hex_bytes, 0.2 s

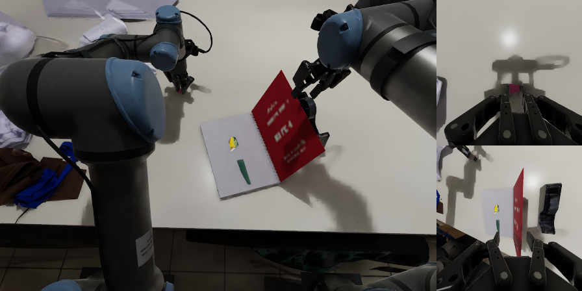R 226 478 406, -30 95 -8, 92 32 24, 59. L -156 730 646, -2 100 -4, 86 0 -51, 23. Camera 744, 0 88 47, 100 0 0

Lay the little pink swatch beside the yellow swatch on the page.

8008008008008008005388067FD7FB8098097FFFFE
